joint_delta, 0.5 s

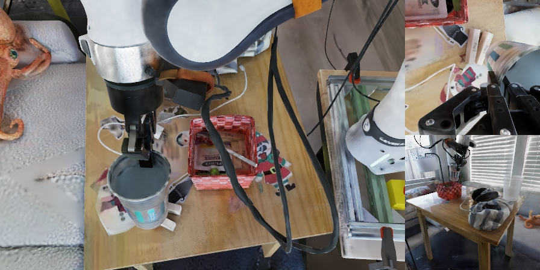R joints -4 3 17 -107 23 113 6, 559 218 170, -1 39 -92, 2 92 39, 8. Camera 452 415 660, 3 -45 -89, -100 -5 -1

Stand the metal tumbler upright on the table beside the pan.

R496493500496502497493499
